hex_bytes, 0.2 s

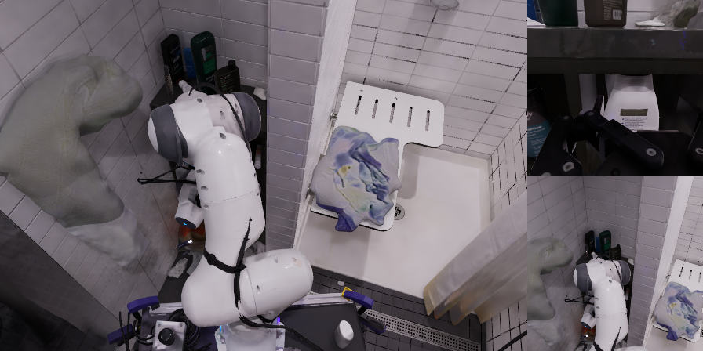R -125 1010 876, 31 8 95, 95 0 -31, 85. Camera 1054, 0 80 60, 100 0 0

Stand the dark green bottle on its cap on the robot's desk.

97A77E7BB8156637F4001
